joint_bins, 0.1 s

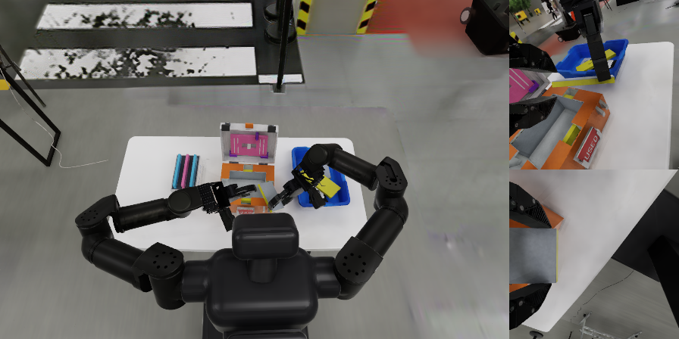R joints -86 -45 98 -88 58 -67 1, 353 -96 155, -25 53 -81, -43 69 58, 80. L joints -66 63 -87 -135 -40 6 -39, 387 7 237, 41 -62 -67, -7 71 -70, 37. Camera -129 30 1339, 49 -3 -87, -3 -100 2

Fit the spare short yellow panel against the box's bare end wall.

130 129 127 132 117 133 130 95 128 129 128 128 128 128 129 89
